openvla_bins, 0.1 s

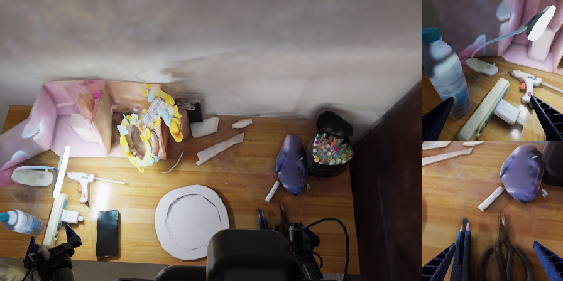R 259 298 1196, -11 -52 85, 99 -11 6, 103. L -515 291 1107, -43 -70 57, 90 -40 18, 103. Camera 1311, 2 -38 -93

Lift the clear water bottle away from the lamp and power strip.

128 128 128 128 128 128 255 111 132 125 127 127 124 255
